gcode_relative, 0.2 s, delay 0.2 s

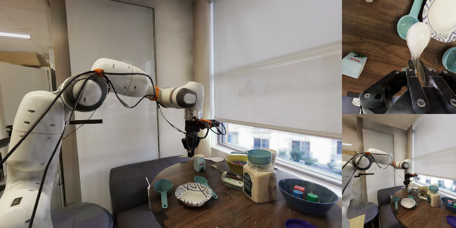R 600 116 146, -7 3 -100, -92 -38 6, 14. Camera 172 -563 407, 43 90 -8, 90 -43 -2

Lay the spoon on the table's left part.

G91 G1 X-0.5 Y1.6 Z-16.7 A0.8 B0.6 C8.4 S0.0
